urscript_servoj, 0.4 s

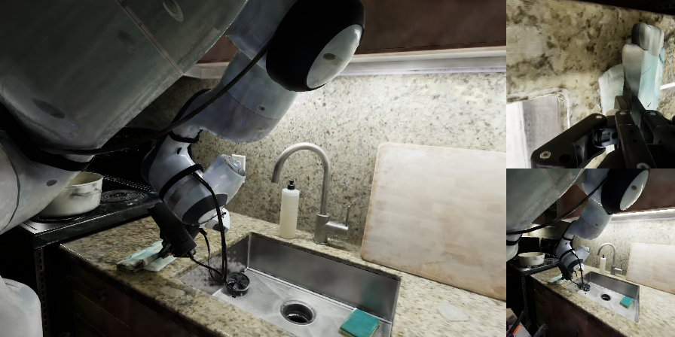R joints -52 46 60 -143 -4 170 4, 447 236 53, -1 61 -79, 1 79 61, 9. Camera -65 -314 431, 86 49 -18, 50 -86 6
servoj([-0.9002, 0.8114, 1.0459, -2.5040, -0.0739, 2.9682, 0.0674])
rq_move(229)

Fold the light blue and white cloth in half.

servoj([-0.8971, 0.8037, 1.0478, -2.4970, -0.0782, 2.9664, 0.0573])
rq_move(255)
